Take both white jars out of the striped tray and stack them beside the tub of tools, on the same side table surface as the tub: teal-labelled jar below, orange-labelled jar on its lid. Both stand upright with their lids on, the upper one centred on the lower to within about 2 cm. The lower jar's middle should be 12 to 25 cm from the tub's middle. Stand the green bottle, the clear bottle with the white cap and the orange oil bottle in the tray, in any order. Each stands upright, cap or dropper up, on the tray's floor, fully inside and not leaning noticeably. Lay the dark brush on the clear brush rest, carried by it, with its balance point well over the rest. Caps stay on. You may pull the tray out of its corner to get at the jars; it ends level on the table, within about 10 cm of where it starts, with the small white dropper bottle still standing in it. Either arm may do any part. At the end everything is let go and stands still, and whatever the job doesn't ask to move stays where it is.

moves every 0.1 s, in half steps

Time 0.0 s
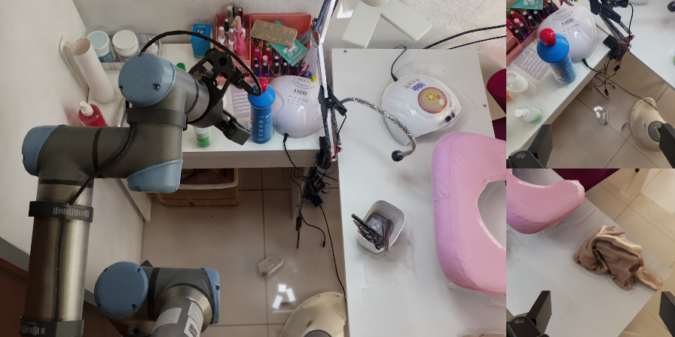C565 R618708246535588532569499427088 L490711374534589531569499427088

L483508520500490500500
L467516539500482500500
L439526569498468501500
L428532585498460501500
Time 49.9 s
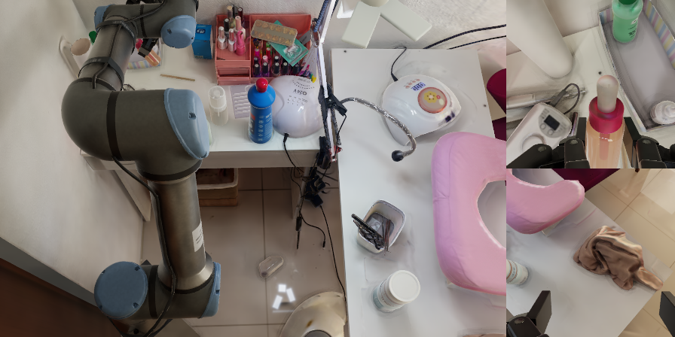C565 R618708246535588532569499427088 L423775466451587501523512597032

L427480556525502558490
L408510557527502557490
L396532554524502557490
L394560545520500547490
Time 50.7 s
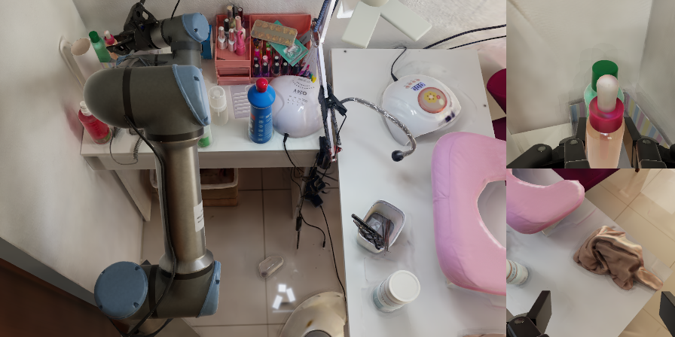C565 R618708246535588532569499427088 L394788481413546518520500598032

L493558498
L496538498
L499524498
L497508500
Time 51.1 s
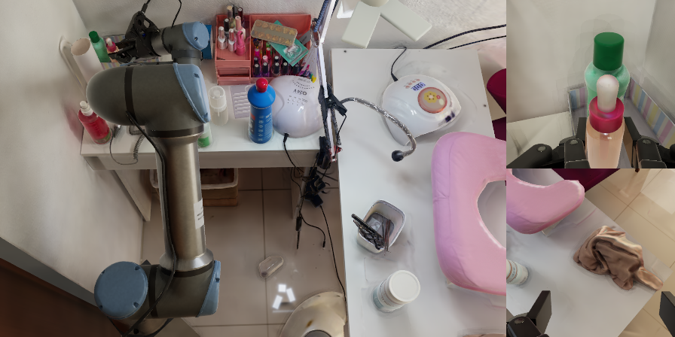C565 R618708246535588532569499427088 L393796481413546518520500598032

L499504498
hold
hold
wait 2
L498502501500500500514
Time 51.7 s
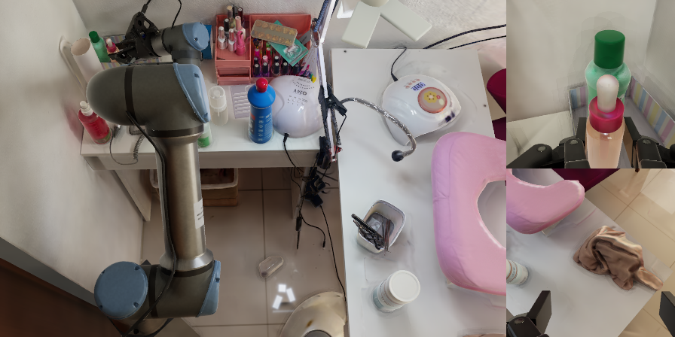C565 R618708246535588532569499427088 L393797481413546518520500598032

L500502500500500500513
L504472499500500500513
L512442499500500500509
L524414492499502498500
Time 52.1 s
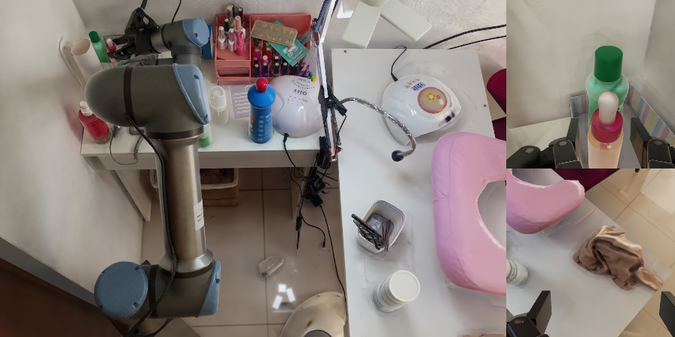C565 R618708246535588532569499427088 L394791481413546518520501598045

L532410486499506498500
L558410460496518491500
L581416438492528486500
L602420419489536481500
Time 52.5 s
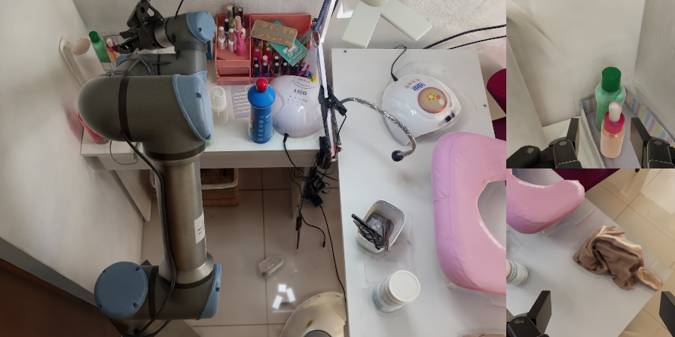C565 R618708246535588532569499427088 L405775472419552526532503595045

L605424416487536482500
L607434410487536482500
L609442406487536482500
L611460397490536483493
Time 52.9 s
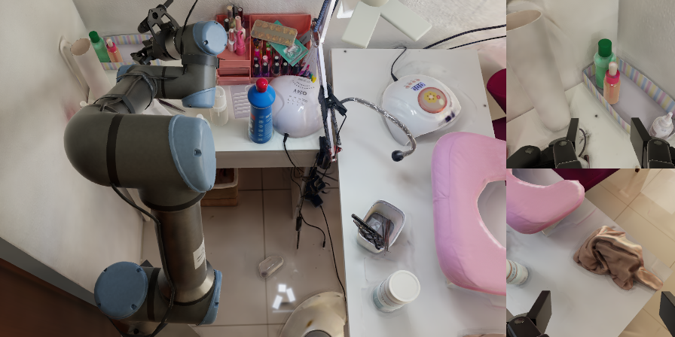C565 R618708246535588532569499427088 L425764455433564538554505584045

L610472393490534483493
L608492387491532484494
L604502385489530485500
L603512383489530485500
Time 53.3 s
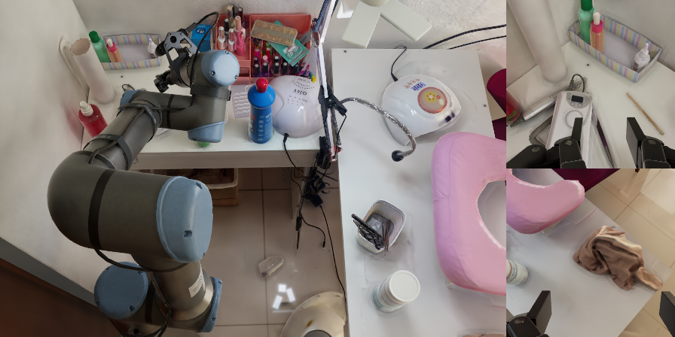C565 R618708246535588532569499427088 L444763435449572546570504571039

L603514383489528485500
L600514385492528486500
L598514389492526486500
L579512408493522490500
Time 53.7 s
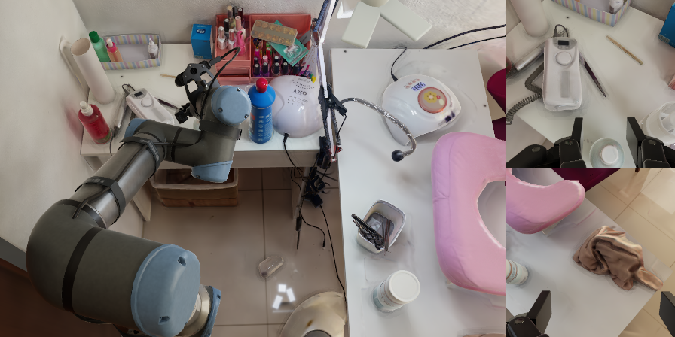C565 R618708246535588532569499427088 L462765414464579549581501558039

L565510426494516492500
L533504461498508497500
L515500484
hold
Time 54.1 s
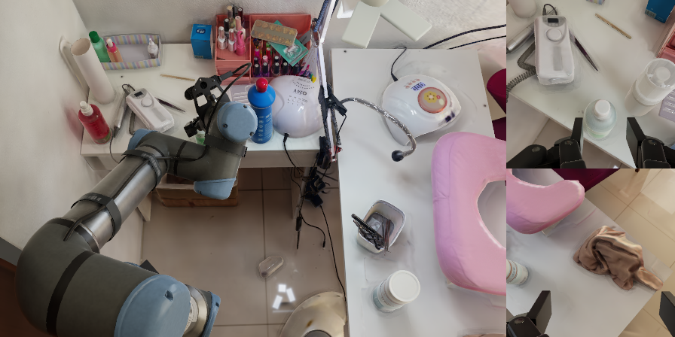C565 R618708246535588532569499427088 L468766407468581550584500554039

hold
L494520512
L486542525
L481556531
L480554530
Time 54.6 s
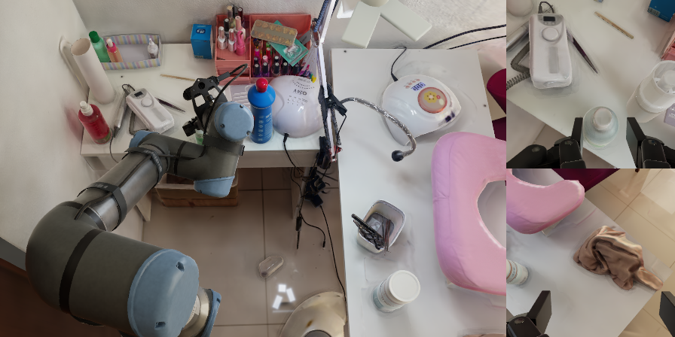C565 R618708246535588532569499427088 L466773411468581550584500554039

L485542523
L486532518
L494516509499502498462
L495510504499502498462
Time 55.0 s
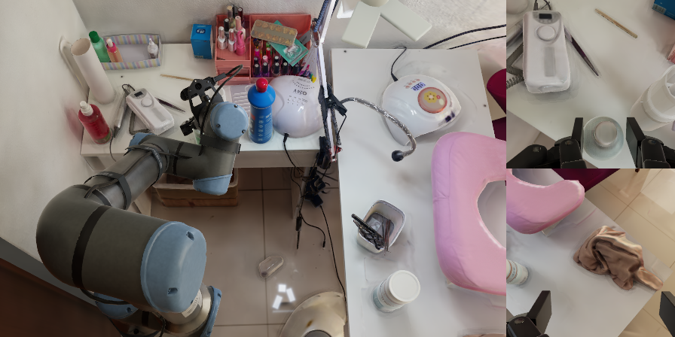C565 R618708246535588532569499427088 L464778414469581550585500553031

L500502500500500500463
L500500500500500500478
L500500500500500500483
L500500500500500500483
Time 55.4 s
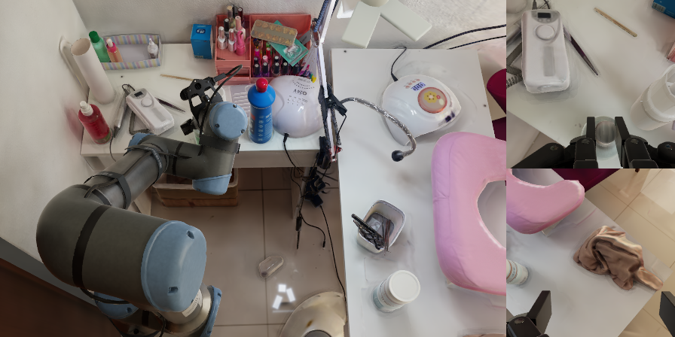C565 R618708246535588532569499427088 L464778414469581550585500553018

L500500500500500500483
hold
hold
hold
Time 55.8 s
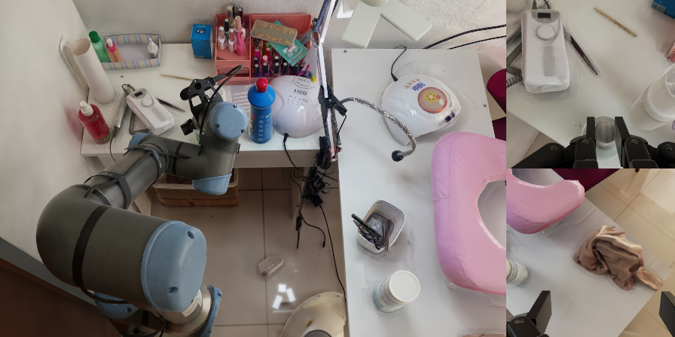C565 R618708246535588532569499427088 L464778414469581550585500553018

hold
L500470500
L498442501
L476414525
L454414546
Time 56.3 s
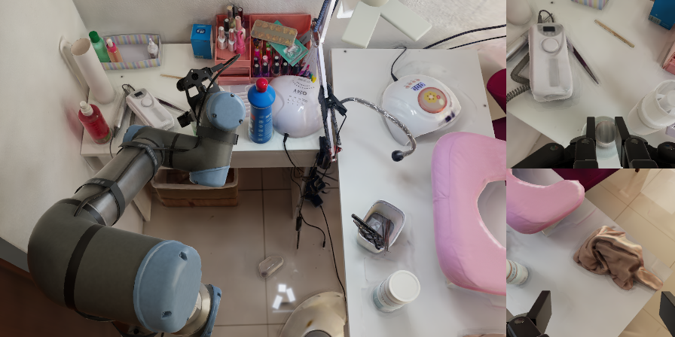C565 R618708246535588532569499427088 L462768416469581549585500553018

L424426575
L412442589
L399462603
L403472605
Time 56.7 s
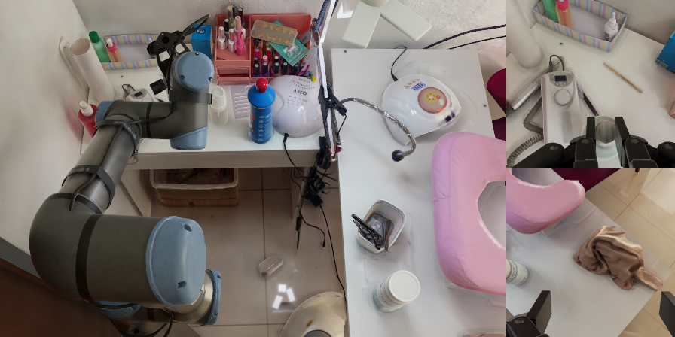C565 R618708246535588532569499427088 L448759430469581550585500553018

L404486609
L406494613
L408502614
L409502616
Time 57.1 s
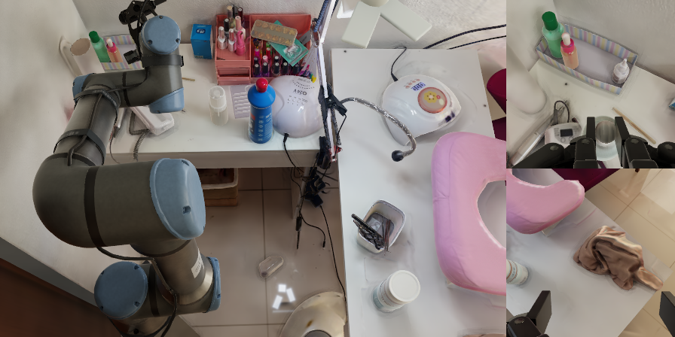C565 R618708246535588532569499427088 L428757454469581549585500553018

L413508618500502500490
L417512620
L427520620
L433522618
